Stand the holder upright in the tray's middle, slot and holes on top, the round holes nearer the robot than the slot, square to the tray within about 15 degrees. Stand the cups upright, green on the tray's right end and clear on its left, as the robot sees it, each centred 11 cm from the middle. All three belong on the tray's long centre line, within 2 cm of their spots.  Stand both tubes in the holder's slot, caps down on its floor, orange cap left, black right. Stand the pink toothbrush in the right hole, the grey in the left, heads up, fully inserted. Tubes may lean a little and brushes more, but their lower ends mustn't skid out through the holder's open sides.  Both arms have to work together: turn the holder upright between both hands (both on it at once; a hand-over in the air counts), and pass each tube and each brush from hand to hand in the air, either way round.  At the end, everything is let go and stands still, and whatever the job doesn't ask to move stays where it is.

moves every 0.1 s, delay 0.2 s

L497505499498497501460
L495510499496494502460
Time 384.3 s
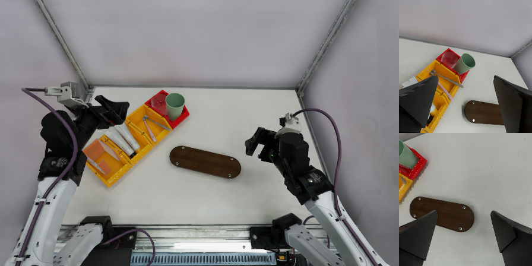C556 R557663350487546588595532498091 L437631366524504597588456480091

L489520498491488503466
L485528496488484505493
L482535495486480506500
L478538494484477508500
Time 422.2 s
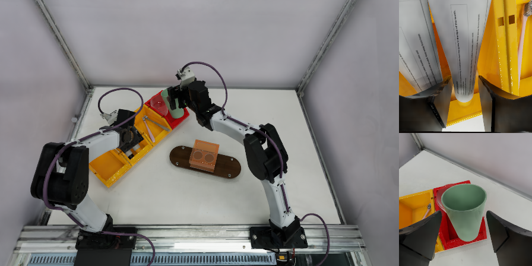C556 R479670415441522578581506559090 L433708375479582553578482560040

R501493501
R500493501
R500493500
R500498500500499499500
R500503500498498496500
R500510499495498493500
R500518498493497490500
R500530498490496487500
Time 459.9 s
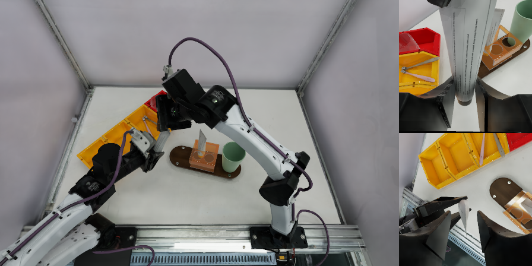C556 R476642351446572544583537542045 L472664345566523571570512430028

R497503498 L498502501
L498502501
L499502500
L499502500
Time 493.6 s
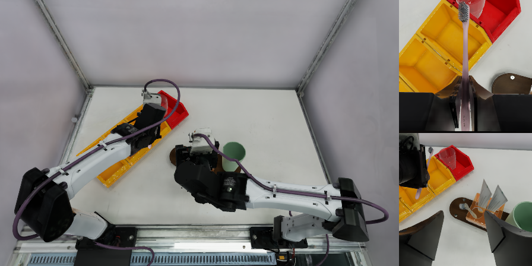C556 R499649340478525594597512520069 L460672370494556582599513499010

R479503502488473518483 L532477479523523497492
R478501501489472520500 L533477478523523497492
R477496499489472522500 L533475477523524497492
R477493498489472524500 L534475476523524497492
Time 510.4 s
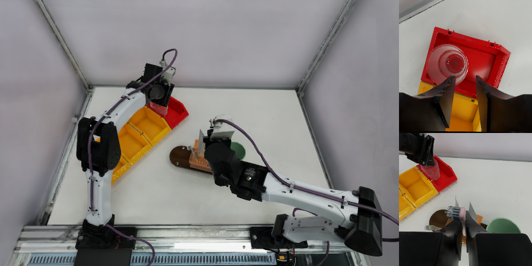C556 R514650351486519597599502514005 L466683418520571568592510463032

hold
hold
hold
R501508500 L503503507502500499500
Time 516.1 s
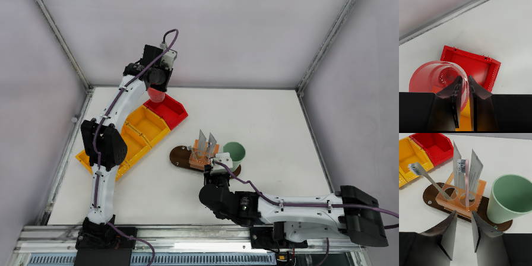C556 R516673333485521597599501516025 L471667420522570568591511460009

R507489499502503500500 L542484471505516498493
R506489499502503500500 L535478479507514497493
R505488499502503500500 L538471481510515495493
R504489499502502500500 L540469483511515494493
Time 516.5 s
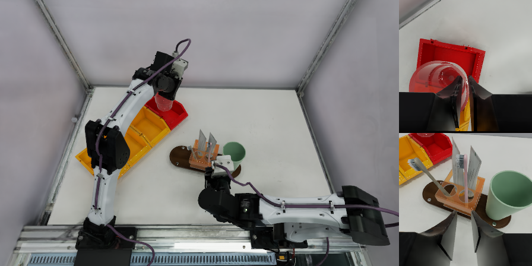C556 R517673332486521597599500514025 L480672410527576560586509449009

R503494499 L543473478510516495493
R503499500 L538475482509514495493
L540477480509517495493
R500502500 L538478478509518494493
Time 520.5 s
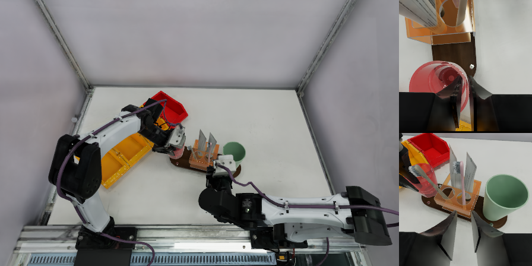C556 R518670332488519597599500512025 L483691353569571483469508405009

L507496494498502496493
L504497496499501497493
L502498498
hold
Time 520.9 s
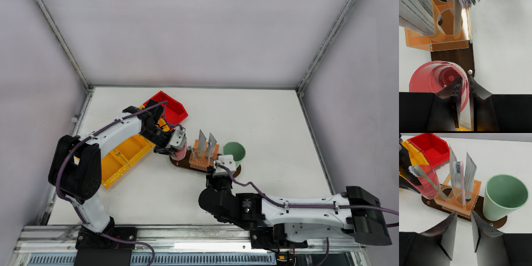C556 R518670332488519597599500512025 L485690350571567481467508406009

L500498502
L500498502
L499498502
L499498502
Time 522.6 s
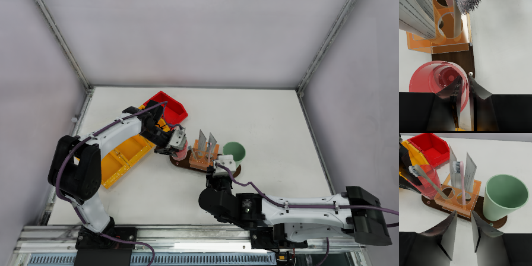C556 R518670332488519597599500512025 L486690351572567481467509406010

L498504498
L498504498
L498504498
L498504498
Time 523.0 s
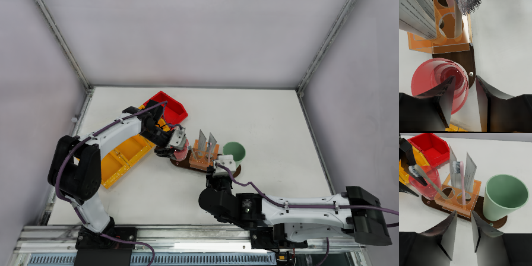C556 R518670332488519597599500512025 L486690351572567481467510406033

L498504498
L498504499
L499493499
L499482499
L496467500
L493454504
L481449506
L468451505
L466461502
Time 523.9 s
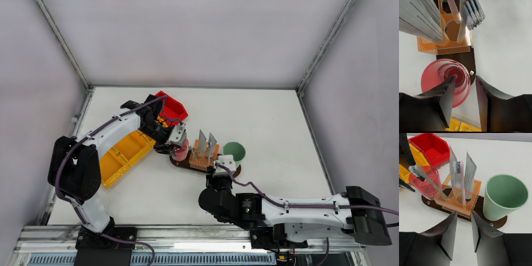C556 R518670332488519597599500512025 L485680353572567481466510406033

L470471498
L484484492496503500500
L494493490496503500500
L499498493496502500500
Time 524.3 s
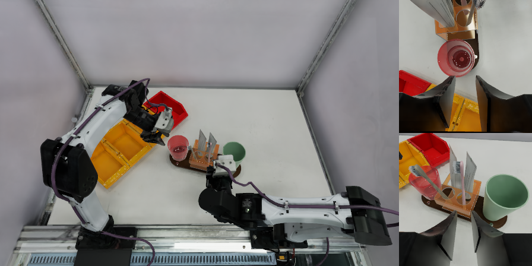C556 R518670332488519597599500512025 L475670355572567484468512406033

L501499496
L501499498
L501499499
L502499500
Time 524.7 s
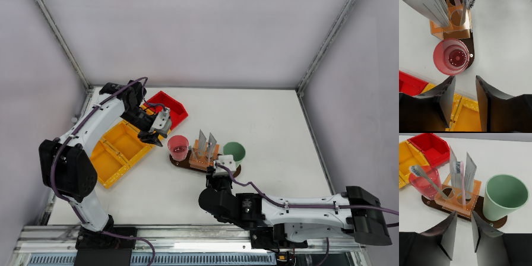C556 R518670332488519597599500512025 L474670354572568482467510406033

L502499501
hold
hold
hold
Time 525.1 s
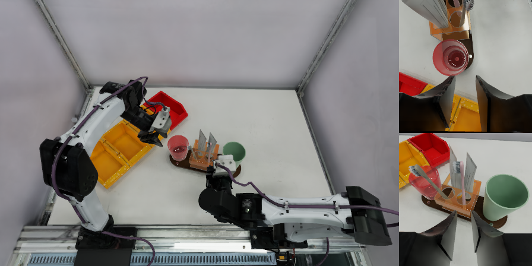C556 R518670332488519597599500512025 L475670354572567481467509406033

hold
hold
hold
hold
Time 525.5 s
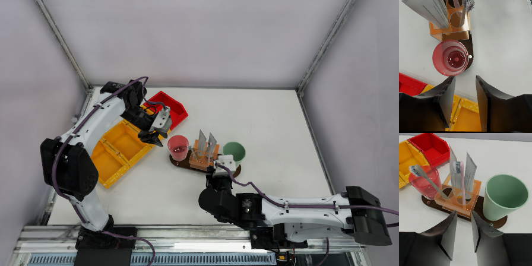C556 R518670332488519597599500512025 L475669354572567481467509406033

hold
hold
hold
hold
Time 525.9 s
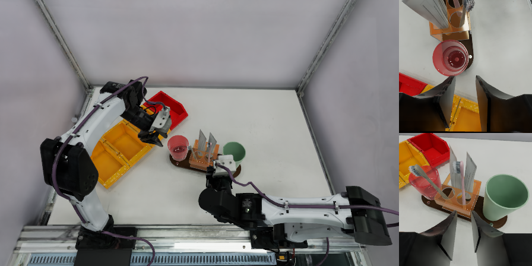C556 R518670332488519597599500512025 L475669354572567481467509406033

hold
hold
hold
hold
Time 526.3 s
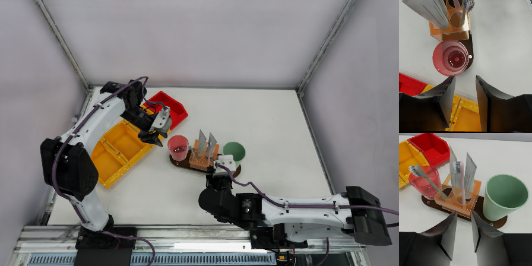C556 R518670332488519597599500512025 L475669354572567481467509406033

done
